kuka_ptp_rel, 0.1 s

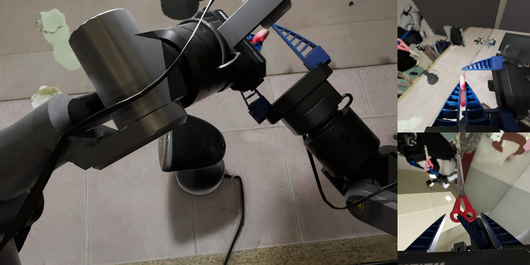R joints 36 -118 -36 -134 61 40 -125, 462 -140 484, 78 58 24, -52 81 -28, 82. L joints -117 39 -48 -77 -95 -72 -104, 471 -135 489, 54 -61 -58, -81 -56 -17, 8. Camera 144 -16 983, 36 -4 -93, -11 -99 0

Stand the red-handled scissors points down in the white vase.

R: PTP_REL {A1 -0.94, A2 2.07, A3 -0.18, A4 -0.28, A5 0.41, A6 -2.21, A7 0.00}
L: GRIP(0.0)
